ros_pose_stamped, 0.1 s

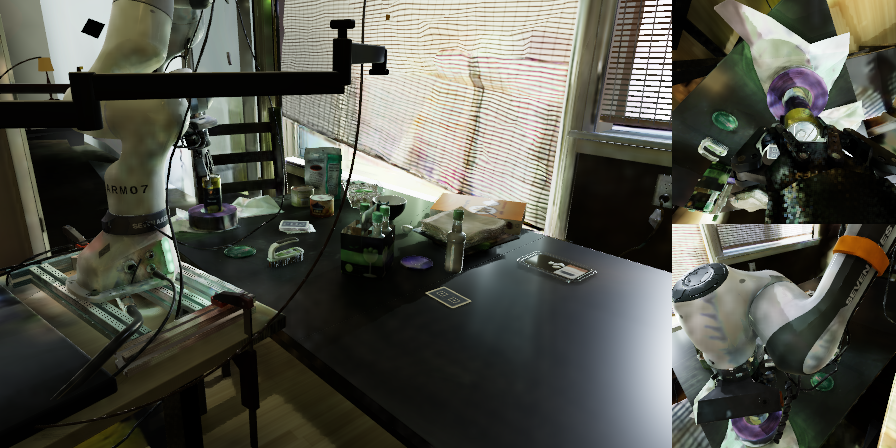R 432 352 139, 13 -16 -98, 72 70 -2, 58. Camera -488 -931 545, 73 60 -33, 64 -77 1
pose: {position: {x: 0.4316, y: 0.3522, z: 0.1390}, orientation: {x: 0.386, y: 0.917, z: -0.051, w: 0.090}}
gripper: {position: 0.0575}

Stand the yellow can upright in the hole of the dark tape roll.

pose: {position: {x: 0.4340, y: 0.3556, z: 0.1214}, orientation: {x: 0.385, y: 0.917, z: -0.041, w: 0.095}}
gripper: {position: 0.0177}
